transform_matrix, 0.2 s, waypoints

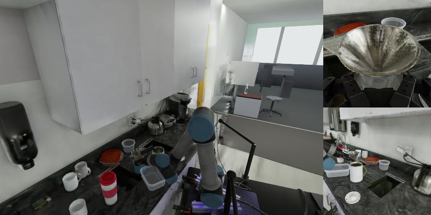R 471 157 115, 83 -22 -51, -26 -97 0, 68. Camera -174 846 866, 52 -78 -35, -83 -56 0
matrix: 0.495 -0.259 0.830 0.471 -0.132 -0.966 -0.223 0.157 0.859 0.001 -0.512 0.115; gripper: 0.068

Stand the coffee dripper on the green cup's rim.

matrix: 0.494 -0.260 0.830 0.475 -0.131 -0.966 -0.225 0.155 0.860 0.002 -0.511 0.110; gripper: 0.028
